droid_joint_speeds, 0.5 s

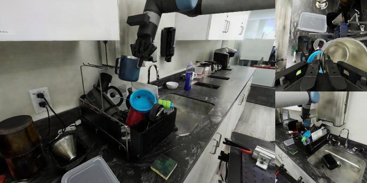R joints -177 -65 63 -90 -66 -87, 665 274 369, 0 41 -91, 100 1 0, 7. Camera 279 684 453, 65 -68 -35, -73 -69 -1

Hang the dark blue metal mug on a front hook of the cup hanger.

[-0.01, 0.14, -0.13, 0.00, 0.05, 0.01, 1.00]
